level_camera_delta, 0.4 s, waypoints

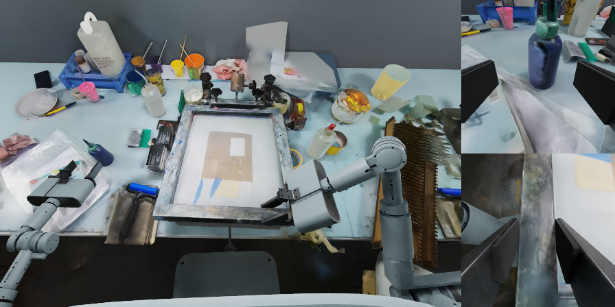R 108 590 145, -62 77 -15, 4 22 97, 38. L -525 736 355, 3 42 91, 100 0 -3, 88. Base. Head -2 61. Camera 827, 1 87 49, 100 -1 0

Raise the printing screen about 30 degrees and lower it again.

R499558491513500500495 L500500500 B500500500
